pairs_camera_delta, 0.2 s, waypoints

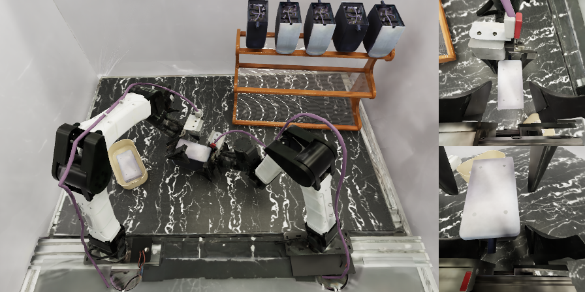R -56 53 925, -90 -14 41, 36 -79 50, 86. L -88 8 844, 73 53 43, -28 81 -52, 90. Camera 849, -2 -51 -86

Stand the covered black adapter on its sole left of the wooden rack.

R: position x=+0 y=-1 z=-22 rotation rx=+2.0 ry=-3.6 rz=-1.6 | L: position x=-2 y=+0 z=+0 rotation rx=+0.6 ry=-0.9 rz=+0.2 grip=-1
